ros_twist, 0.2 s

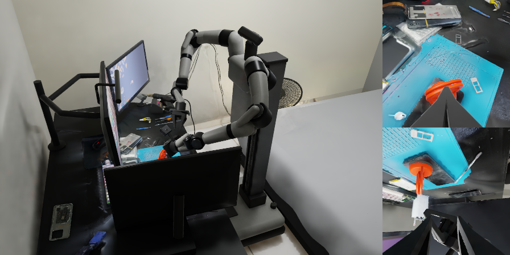R 362 -21 152, 35 61 -71, -87 50 1, 28. L 462 76 124, 32 -78 -54, -89 -44 12, 0. Camera 765 1258 1070, -29 -77 -56, -94 35 0

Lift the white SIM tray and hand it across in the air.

right_twist: {linear: {x: -0.004, y: 0.008, z: 0.002}, angular: {x: 0.00, y: 0.00, z: 0.00}}
right_gripper: {position: 0.028}
left_twist: {linear: {x: -0.029, y: -0.051, z: 0.018}, angular: {x: -0.05, y: 0.00, z: -0.30}}
left_gripper: {position: 0.000}
